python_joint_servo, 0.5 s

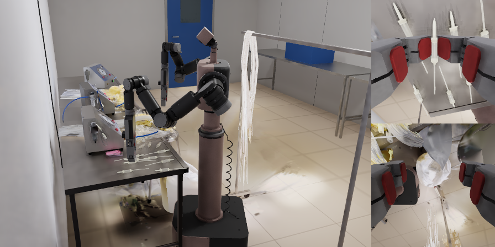R joints -31 62 -125 117 76 -135 -112, 346 -432 124, 4 -1 -100, -2 -100 1, 106. L joints -140 -91 116 -90 -28 133 -44, 427 374 41, 1 -1 -100, 7 -100 1, 10. Torso joints 0. Base. Camera 59 1975 841, 5 -94 -34, -100 -5 0
right.servo_j([-0.534, 1.074, -2.176, 2.048, 1.325, -2.356, -1.955])
right.gripper.move(0.106)
left.servo_j([-2.448, -1.589, 2.022, -1.577, -0.482, 2.327, -0.768])
left.gripper.move(0.010)
torso.move(0.000)
base.move(0.000, 0.000, 0.000)

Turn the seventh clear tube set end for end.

right.servo_j([-0.529, 1.060, -2.188, 2.047, 1.330, -2.345, -1.955])
left.servo_j([-2.419, -1.446, 2.165, -1.755, -0.744, 2.318, -0.030])
